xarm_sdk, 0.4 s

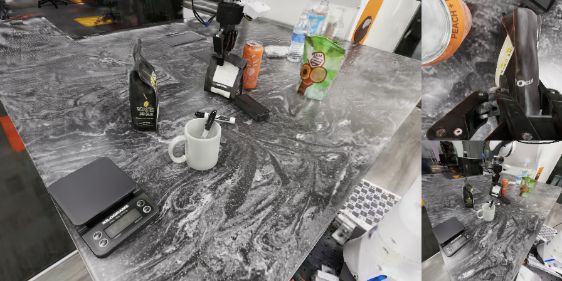R 621 -194 111, -1 10 -99, -15 98 10, 33. Camera 207 455 419, 42 -63 -65, -80 -60 6
arm.set_servo_cartesian([620.9, -193.8, 111.0, 174.2, 0.3, -171.1])
arm.set_gripper_position(313)

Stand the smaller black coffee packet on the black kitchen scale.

arm.set_servo_cartesian([616.6, -192.0, 110.0, 174.5, 0.2, -171.5])
arm.set_gripper_position(1)
